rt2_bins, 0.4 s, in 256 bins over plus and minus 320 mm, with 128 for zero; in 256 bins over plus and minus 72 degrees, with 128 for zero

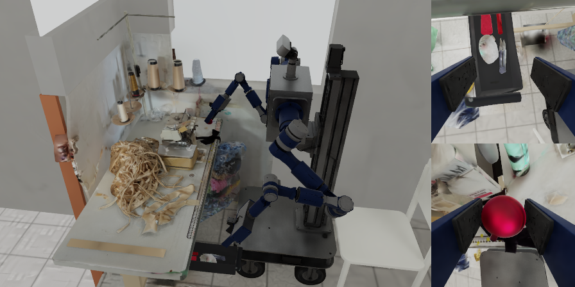R 420 -257 96, 54 31 -78, -14 -88 -45, 46. L 212 565 49, 50 -6 -87, -12 -99 0, 65. Camera 113 1616 1232, 12 -82 -56, -99 -14 0

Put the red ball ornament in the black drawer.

0 123 131 130 131 130 131 251 128 128 128 128 128 128 60
